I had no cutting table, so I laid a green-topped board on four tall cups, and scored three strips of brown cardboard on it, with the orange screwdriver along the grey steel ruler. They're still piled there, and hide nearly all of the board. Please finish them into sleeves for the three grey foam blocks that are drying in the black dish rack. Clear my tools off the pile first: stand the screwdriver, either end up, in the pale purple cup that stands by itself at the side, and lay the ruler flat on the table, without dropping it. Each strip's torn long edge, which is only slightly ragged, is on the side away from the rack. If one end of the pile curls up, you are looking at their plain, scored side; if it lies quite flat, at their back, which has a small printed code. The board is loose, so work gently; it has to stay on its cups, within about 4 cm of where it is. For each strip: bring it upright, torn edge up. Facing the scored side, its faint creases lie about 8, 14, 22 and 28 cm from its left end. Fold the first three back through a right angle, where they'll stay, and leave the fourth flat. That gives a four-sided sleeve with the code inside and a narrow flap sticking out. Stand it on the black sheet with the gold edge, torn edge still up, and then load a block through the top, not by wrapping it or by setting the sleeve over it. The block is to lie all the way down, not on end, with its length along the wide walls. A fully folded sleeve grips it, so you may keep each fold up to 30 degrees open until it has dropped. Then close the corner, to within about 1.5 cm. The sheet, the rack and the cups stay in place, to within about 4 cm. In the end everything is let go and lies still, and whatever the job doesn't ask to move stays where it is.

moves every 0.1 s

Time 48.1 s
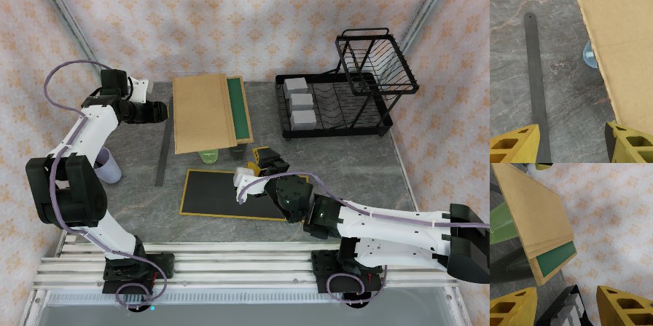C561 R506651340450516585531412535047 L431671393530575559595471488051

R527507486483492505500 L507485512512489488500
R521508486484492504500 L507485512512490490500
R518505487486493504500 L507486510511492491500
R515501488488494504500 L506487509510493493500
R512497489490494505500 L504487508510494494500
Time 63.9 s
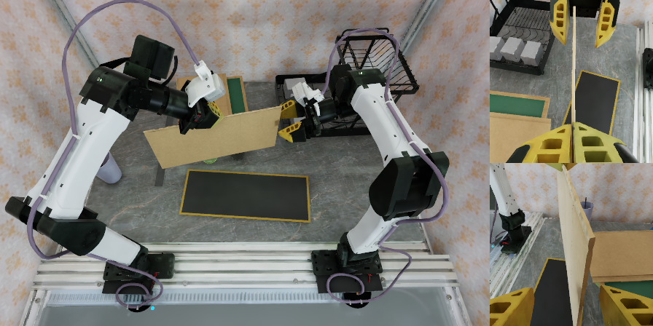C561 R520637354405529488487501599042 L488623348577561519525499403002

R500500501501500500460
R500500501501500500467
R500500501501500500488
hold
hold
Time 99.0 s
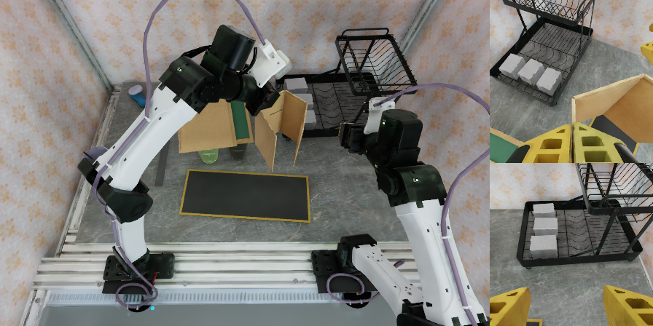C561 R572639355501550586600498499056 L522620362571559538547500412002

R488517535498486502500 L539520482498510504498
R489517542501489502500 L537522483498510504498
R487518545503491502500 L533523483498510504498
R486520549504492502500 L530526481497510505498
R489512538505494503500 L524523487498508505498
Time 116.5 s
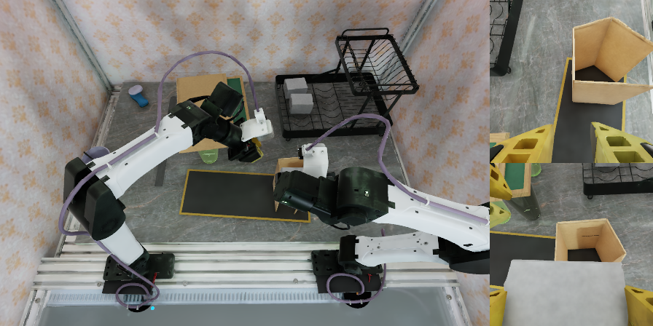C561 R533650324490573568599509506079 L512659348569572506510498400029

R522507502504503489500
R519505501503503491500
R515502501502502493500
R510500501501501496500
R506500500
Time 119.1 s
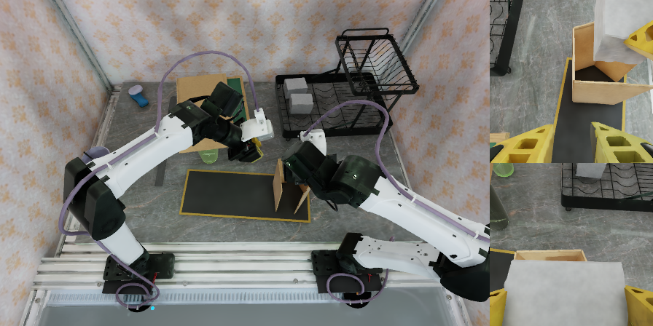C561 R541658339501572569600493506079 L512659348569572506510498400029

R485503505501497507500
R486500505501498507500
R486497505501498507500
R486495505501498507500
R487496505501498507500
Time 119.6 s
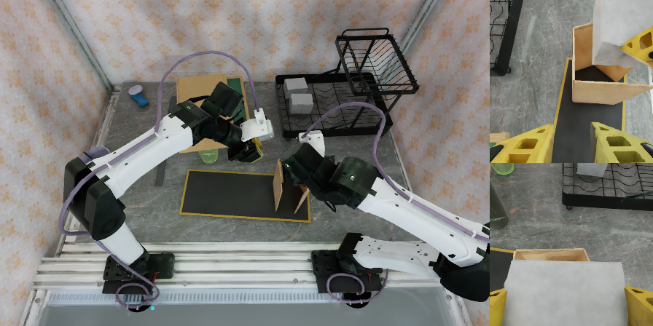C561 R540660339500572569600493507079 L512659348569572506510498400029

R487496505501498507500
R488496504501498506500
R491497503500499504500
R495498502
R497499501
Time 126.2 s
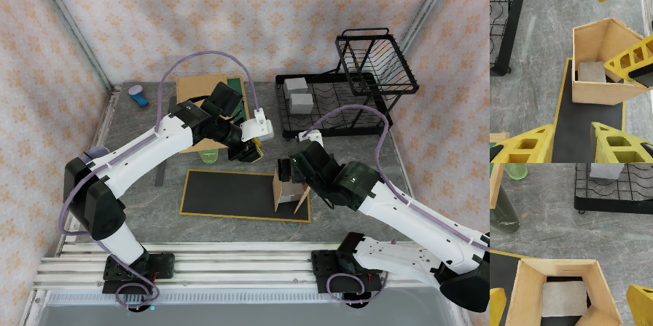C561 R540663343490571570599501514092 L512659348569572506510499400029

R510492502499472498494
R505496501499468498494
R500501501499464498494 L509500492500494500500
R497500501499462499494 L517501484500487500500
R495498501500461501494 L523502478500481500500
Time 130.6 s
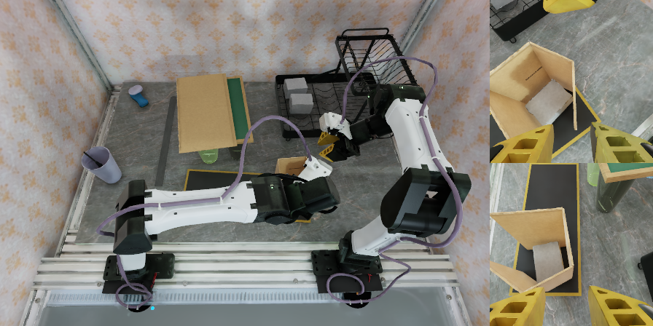C561 R550660349429571501503502600034 L541663322541572556579503438029

R456504504501488502500 L515507515
R459505506502489502500 L515505515500500497500
R471504507503493502500 L513501511500500496500
R480511507503497502500 L514503509500501496500
R487516508503500501500 L514505507500501496500
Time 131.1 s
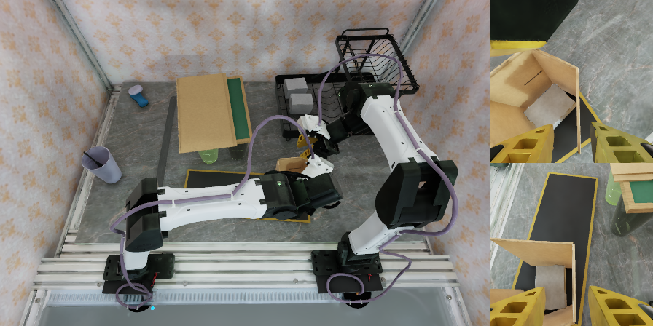C561 R538662349429569491490502599034 L543667326539572557580504440029

R488520506 L514507507500502496500
R489523503501501500495 L512508507500502496500
R490520502501501501495 L511508506500502496500
R492517503502501501495 L509510505499501497500
R493514503 L507513504
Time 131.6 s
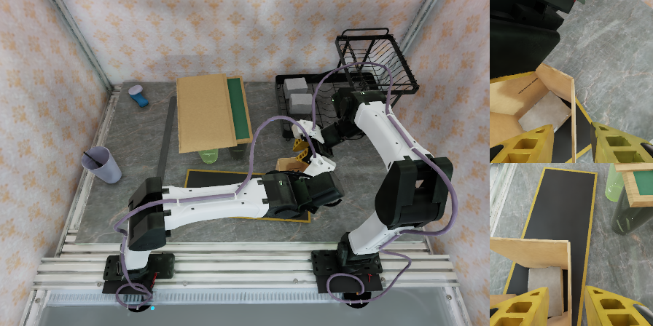C561 R536668350428569492490502600028 L546668327541571557580502440029

R493513502 L506515504
R493513500 L505515504
R492513500 L505515504
R493511500 L505513503
R494508500 L505512503
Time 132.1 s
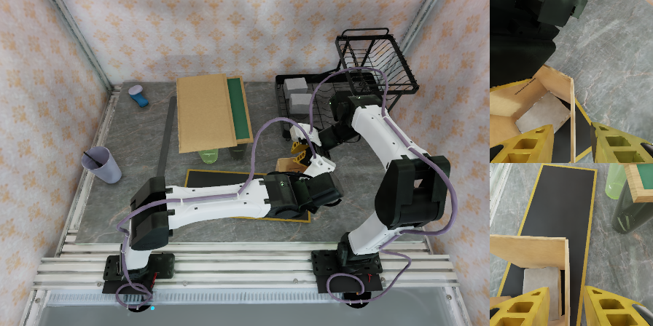C561 R535672350428569492490501600027 L546670328541571557580502440029

R495506500 L504510502
R495505499 L504510502
R495504499 L503510502
R495504498 L503510502
R496502499 L503509502
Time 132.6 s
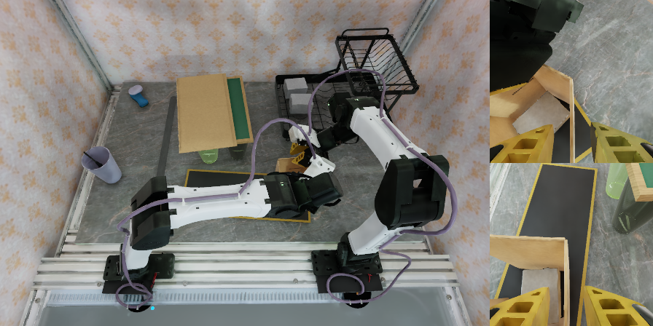C561 R535673350428569492490501600027 L547672328542571557580501440029

R497500500 L503505501
R499498501 L502501500
R499498500
R500498499
R500498499
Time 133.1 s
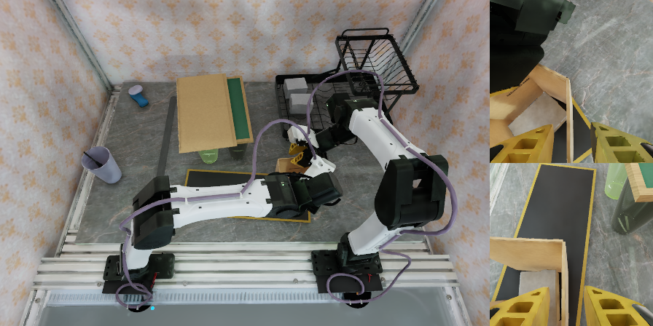C561 R534674351428569493491501600027 L547673328543571556579501439029

R500498499
hold
hold
hold
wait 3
R500500499500500500472 L499499500501500500470
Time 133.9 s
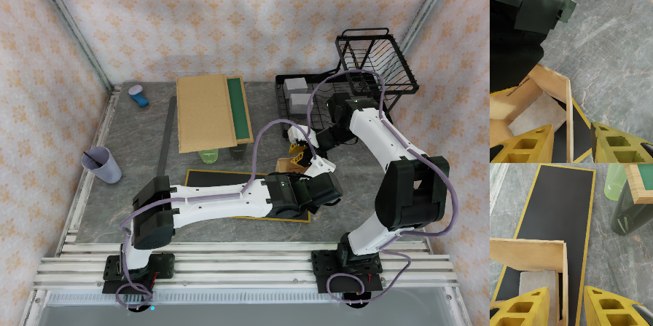C561 R534673351428569493491500600018 L547673328542571556579501439020

R500500499500500500472 L499499500501500500470
R500500500500500500491 L500498500501500500490
R501500500 L501498498
L501498498
L501498498
R501493499 L501486496500509498498
R501487498499500499498 L501475495501516495498
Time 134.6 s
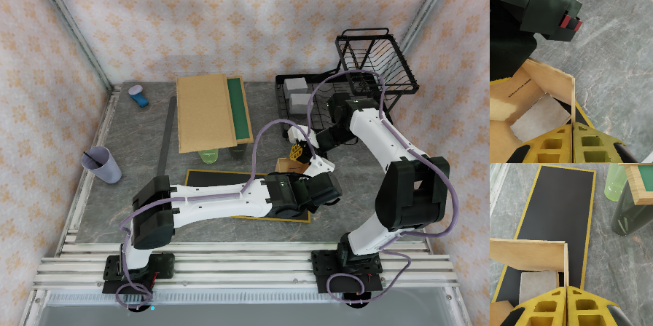C561 R534673350428569493490500600002 L547673329543571556578502438002

R502492492496500499498 L500475493501521496498
R502497487495500499498 L501477491501522496498
R502499487496500499498 L503480491501522495498
R502501487496500498498 L502482491502522495498
R502502489496500498498 L501483493502522495498
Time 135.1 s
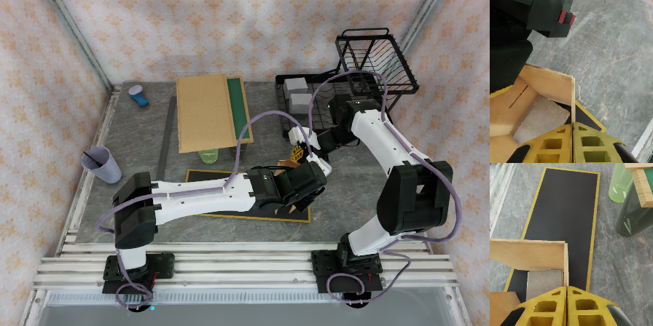C561 R534672348428568492490501600002 L544672328554572544562500422002

R502501491496500498498 L501483495502521495498
R502502493496500498498 L502483496502521495498
R502502493496500498498 L501484496502521495498
R502503498499500499498 L500484499502519495498
R501503502501500499498 L498484501502517496498
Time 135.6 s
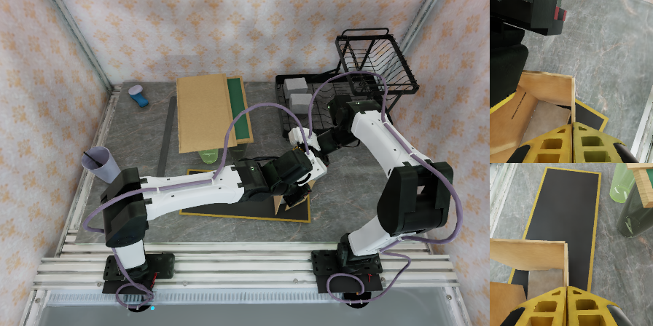C561 R534672347428569492490501600002 L543672328562572531544500410002

R501503503 L500488501502513496498
R501502503 L500491501502509497498
R501502503 L501493500501506497498
R501502502 L501496500501504498498
R501502501 L501498500500503499498
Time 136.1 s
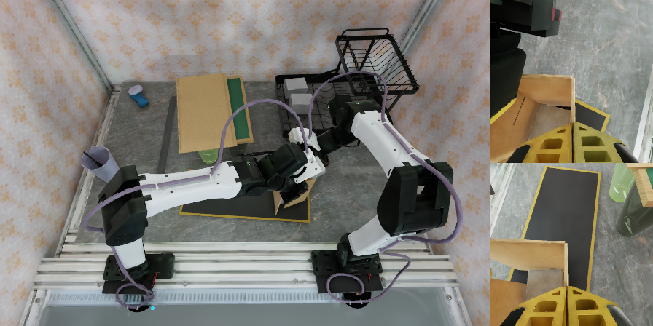C561 R534672347428569492490501600002 L542672329565572526537500407002

R501502501 L500501500
R501502501
R501502501
hold
hold
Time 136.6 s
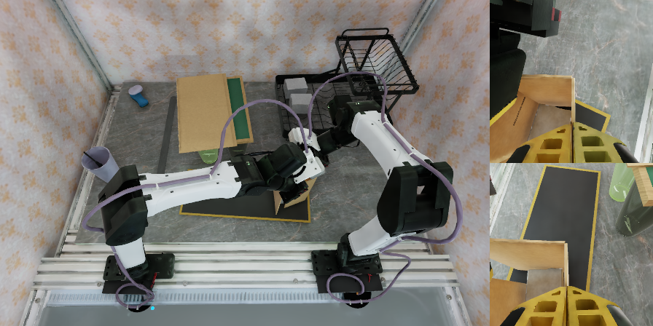C561 R534672347428569493490500600002 L542672330565571526536500407002

hold
hold
hold
hold
hold
R500501501 L497500500500505500498
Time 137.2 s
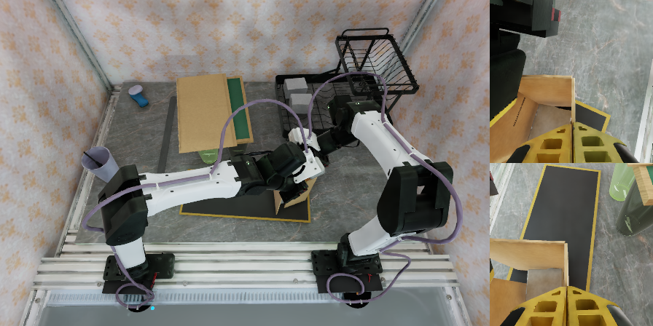C561 R534672347428569493490500600002 L542672330566571525535500406002

R500503501 L495500501500510500498
R500502501 L493500502500514501498
L491500502500516501498
L490499502499516501498
L490500501499516501498
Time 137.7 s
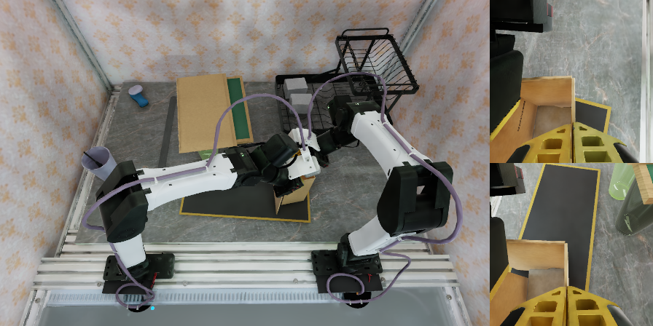C561 R534673348429570493490500600002 L540673331570571513518500402002

L492499500499511501498
L494499499499507501498
L497499498498503501498
L497499498
L498499498
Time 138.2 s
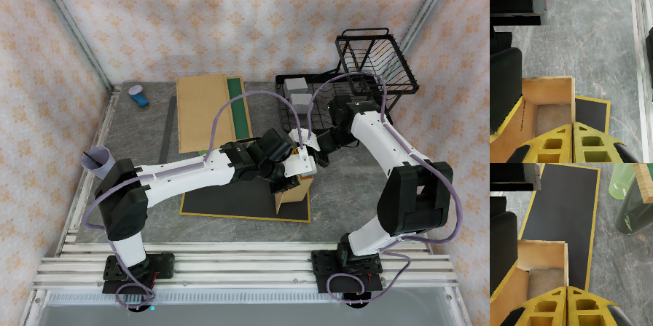C561 R535673348429570493490500600002 L539673332571570508510500401002

L498499498
L498499498
L499499498
L499498498
L499499498
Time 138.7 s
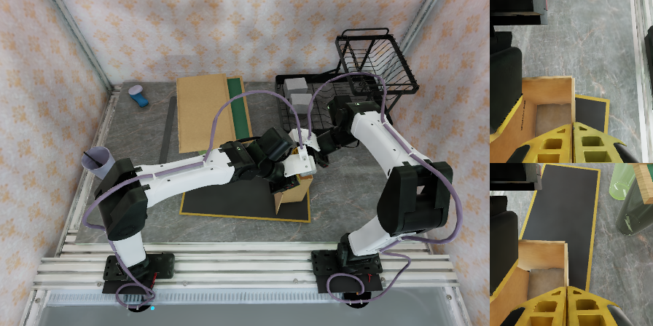C561 R534673348428569493490500600002 L539673331570571507510500401002

hold
hold
hold
R500501500500500500516 L500500499500500500516
R500501500500500500516 L500500499500500500516
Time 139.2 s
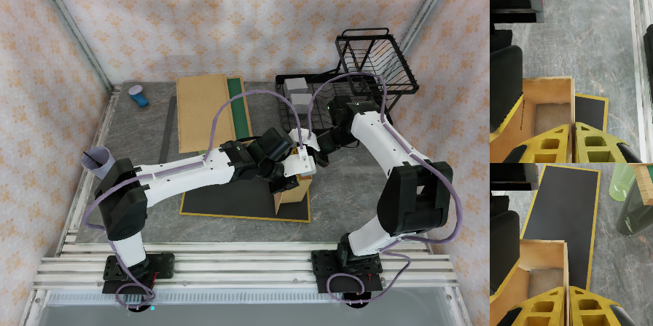C561 R534673348428569493490500600011 L538673331569572506510499400011

R500501500500500500512 L501499500500500500511
L503496503
L504495504502499498500
L504495504502499497500
R501492500 L504487504502499497500
R501483501 L503478504502499497500
R502475500 L502471504502499498500
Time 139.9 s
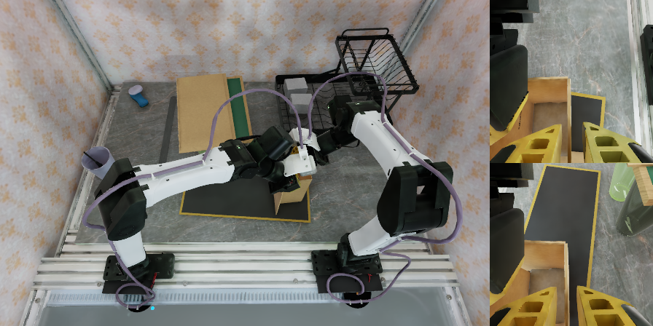C561 R534671348428569493490500600017 L539671331570572505509498400017

R502468500 L499469502
R504467498 L495472501
R506468496 L491475500
R521475495498505499508 L479482505499496500500
R535482495499510498508 L467487510499492499500
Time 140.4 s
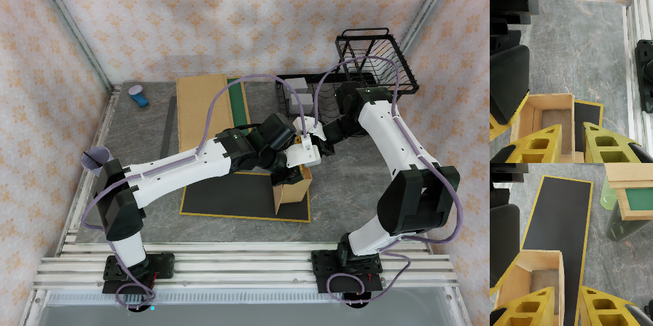C561 R537662349428569496493499600022 L538660332571570507511499401017

R541487495500512498500 L461491513498490498500
R543486493502512497509 L458498514497489498508
R543486489503511496509 L459503515497489497508
R545488488502512496505 L459505517497489496500
R533491488501508496500 L472501514499492495500
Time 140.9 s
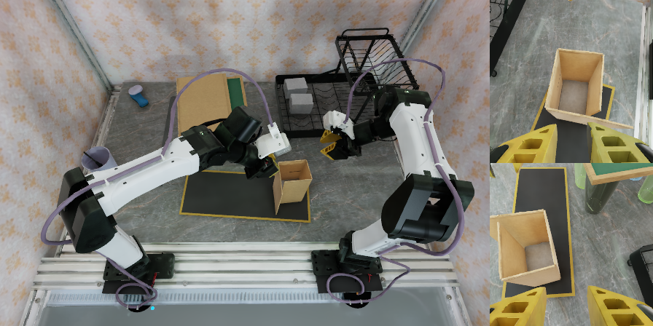C561 R555659351429569512514497599032 L520659338570569515526495404024

R518494487500503496500 L474497514500492494505
R506496487500499496500 L472496514500492493505
R503496488500498496500 L463499517499490494500
R502496489500498496500 L472498514499492495500
R502496489500498496500 L474498513500493494500
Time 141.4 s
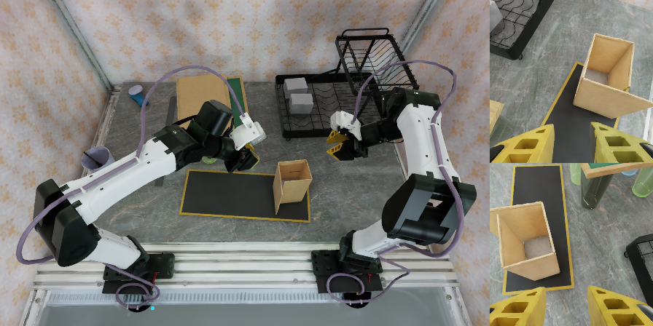C561 R558658350429569513516497599033 L508657344572566523538492408028

R502496489500499496500 L472500513499493494500
R502496491500499496500 L463502515498491494500
R501497494 L472500513499493495500
R501499497 L474499511500493495508
L472500511500493495508
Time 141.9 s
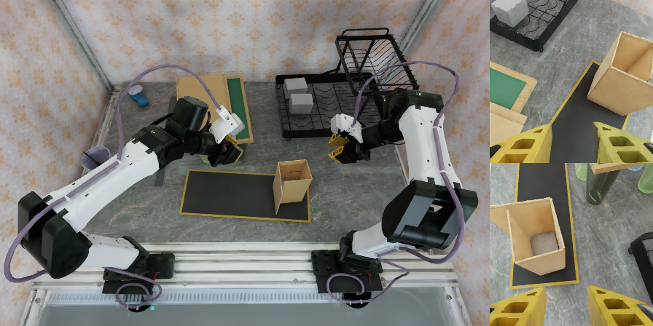C561 R558658347431572512515498599033 L495657350572563530547487413034

R501499502 L463502514499491494500
R500498502 L472501512499493495500
R500498502 L474501511499494495505
R500498502 L472501512499493495505
R500498502 L463502514499491495500
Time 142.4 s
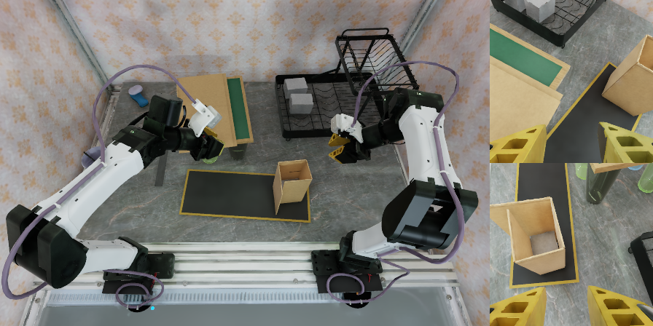C561 R558658348432572512515497599033 L482656356571560538558483420040

L472502511500493496500
L474502509499494496500
L472504510498494495500
L463504513498492494500
L472505508499494496500
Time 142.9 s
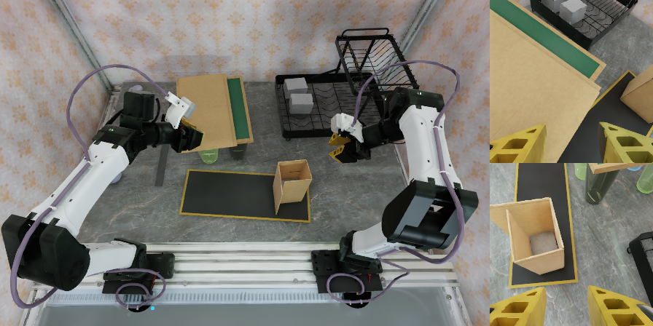C561 R558657348432572512515497599033 L467655363568557547568478430040

L474504507499495496509
L472503508499495496509
L463503512498492495500
L473505509498494497500
L475505508498495496500
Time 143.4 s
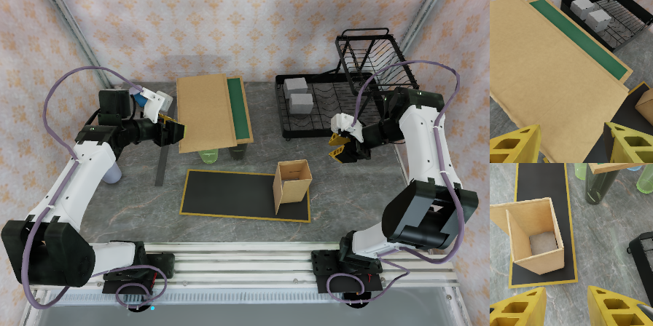C561 R558657348432572512515497599033 L455654368564554554574474438049

L472506510497495496500
L463506515497492495500
L473507512497495497500
L478507516497494496508
L476506520497491494508
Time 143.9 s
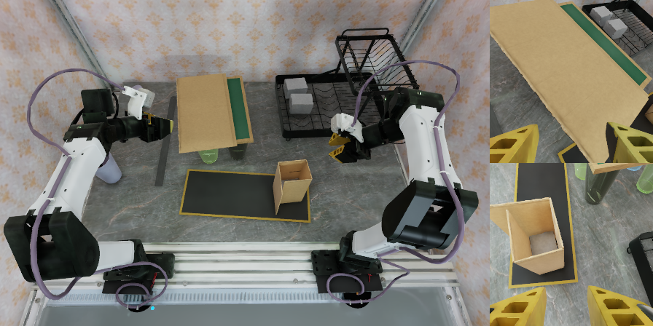C561 R558657348432572512515497599033 L443655372560553560579468448054

L476509527496485492500
L477511532496480491500
L486512535497478491500
L489517536496475491500
L493524536495474491500
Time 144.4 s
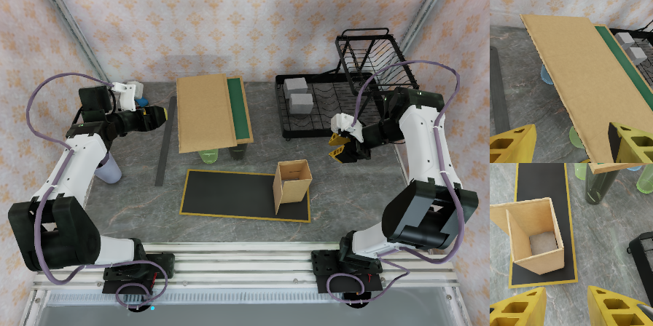C561 R558657348432572512515497599033 L437657382551550570585457469056

L497527536494473490500
L496525535495473491500
L494522532497475493500
L493519527498477494500
L492516520499483496500
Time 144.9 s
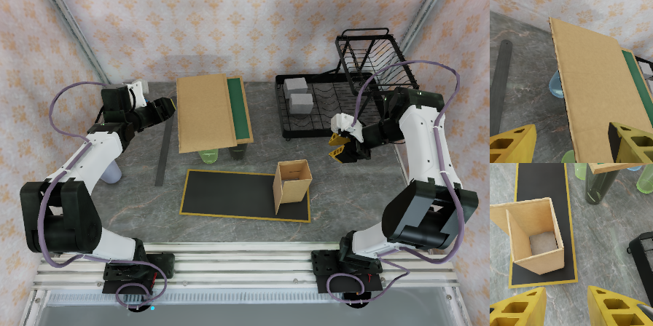C561 R558657348432572512515497599033 L439662392537550578585447494056

L493516516499485497500
L494516515498487498500
L496518514498488499500
L497518514498489499500
L496515514499490499500
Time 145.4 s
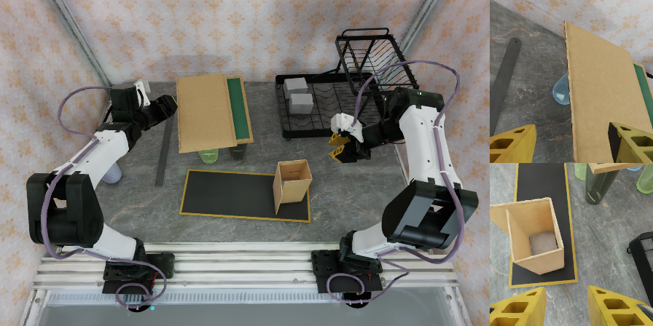C561 R558657348432572512515497599033 L439665395530551580582443505056

L496512514500490499500
L496510513500491499500
L496507511501493500500
L496505510502495501500
L497503509502496502500
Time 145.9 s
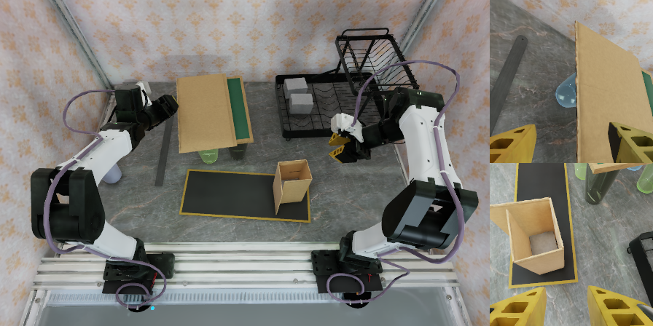C561 R558657348432572512515497599033 L438667397526552581580442512056

L497503509502497502500
L498504508502497502500
L498504508502497502500
L498502507502498502500
L498500504
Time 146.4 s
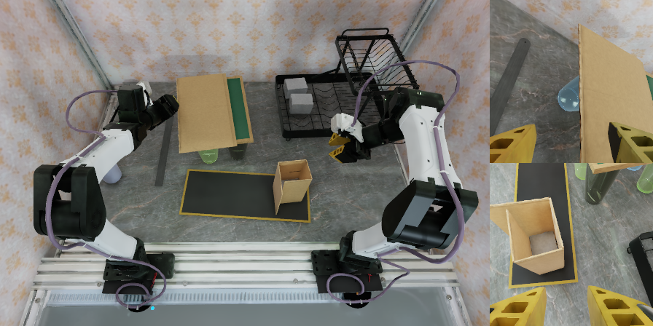C561 R558657348432572512515497599033 L438669399524552582581443513056

L499499502
hold
hold
hold
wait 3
L502503500501500492500
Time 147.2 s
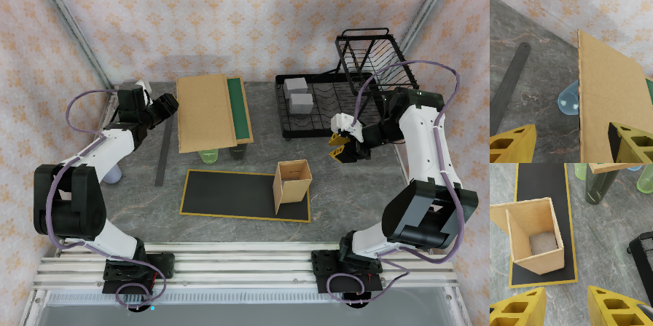C561 R558657348432572512515497599033 L438668399523550583581443513056

L505505500502500484500
L506508500502500478500
L508513498502502474500
L507511499503502472500
L507507499504501471500
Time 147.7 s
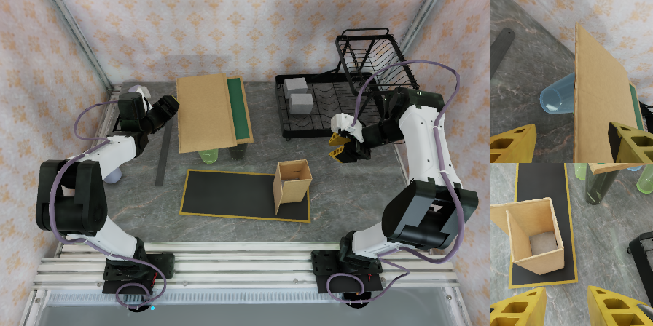C561 R558657348432572512515497599033 L440671400533541585564424512056

L508503500505502471500
L508500500506502470500
L507500499506502470500
L507500498506502470500
L507498498506502471500
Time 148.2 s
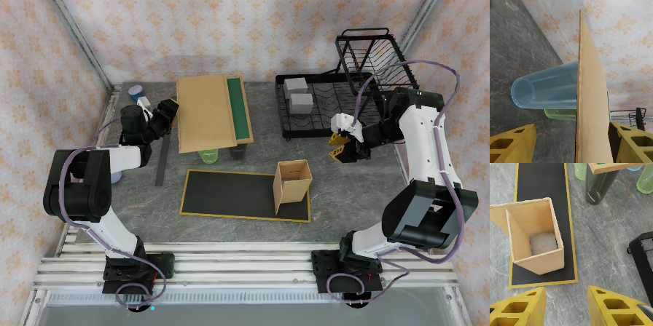C561 R558657348432572512515497599033 L443675401543525587535407509056

L506496498507501471500
L505495498507501471500
L505495497507501471500
L505493496506502479500
L503490494505502487500
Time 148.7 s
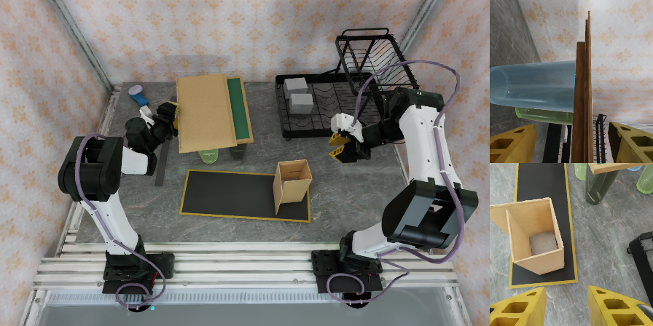C561 R558657348432572512515497599033 L445677402546507589505400505056

L502489494504503493500
L502494494502503496500
L502500493500503498500
L501503494
L500504495
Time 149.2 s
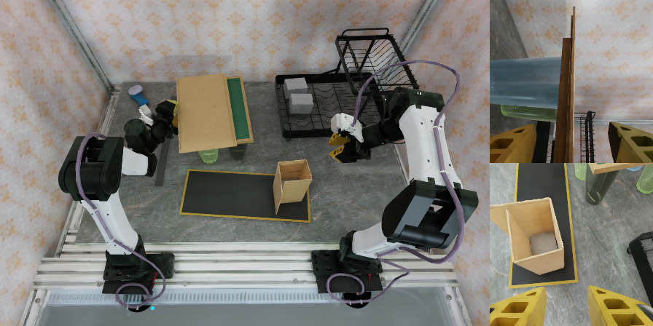C561 R558657348432572512515497599033 L445675401548502588500400502056

L500503497
L500501498
hold
hold
hold
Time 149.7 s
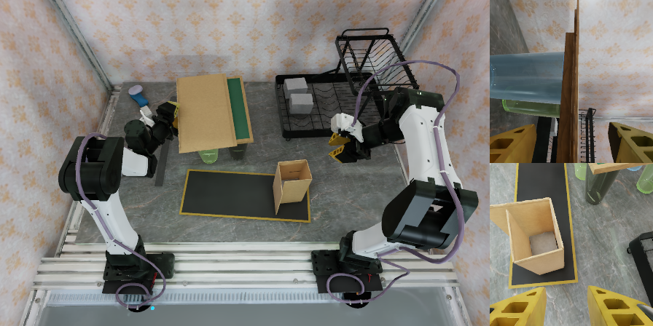C561 R558657348432572512515497599033 L446675400549502587500400503056

L498499500
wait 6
L498499498500499500467
L496498496500499500467
L496497495501499500483
L497493497
